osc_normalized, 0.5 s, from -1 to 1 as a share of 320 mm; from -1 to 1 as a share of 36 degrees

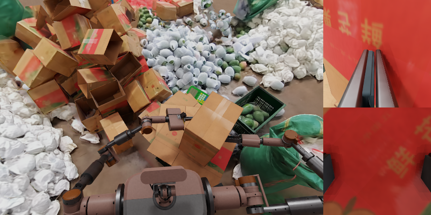R 314 -385 955, 28 92 -28, -54 39 75, 70. L 459 -209 958, 7 -98 -17, -100 -8 0, 0. Camera -119 12 1940, 56 -3 -83, -6 -100 -1

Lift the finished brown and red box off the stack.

[0.019, 0.019, 0.021, 0.057, 0.096, -0.020, -0.79, 0.021, 0.011, 0.024, 0.003, 0.107, 0.020, 1.00]
